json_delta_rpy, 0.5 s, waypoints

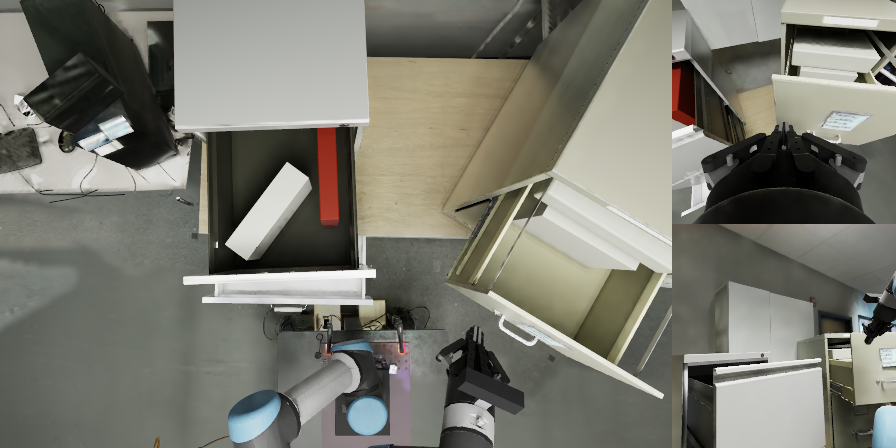R 314 -161 713, 63 -31 -71, -41 -91 3, 1. Camera 473 91 1502, 6 0 -100, -1 -100 0

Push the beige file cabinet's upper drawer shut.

{"arm": {"position": {"x": 24.4, "y": -43.8, "z": -12.7}, "rotation": {"roll": -1.2, "pitch": -7.4, "yaw": 5.3}, "grip": 0.00}}
